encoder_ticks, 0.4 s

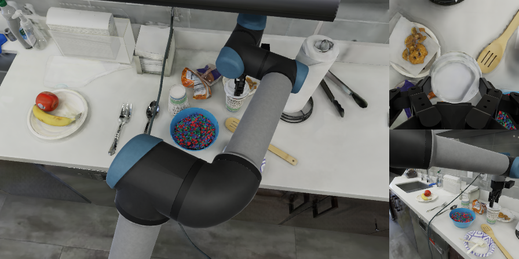R joints -207 -49 59 -100 -90 68, 740 -230 147, 0 0 -100, -100 9 0, 73. Camera 142 -74 950, 46 0 -89, 0 -100 0
-309,1486,2724,908,1022,2823,73

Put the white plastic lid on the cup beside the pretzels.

-312,1488,2732,902,1023,2821,85
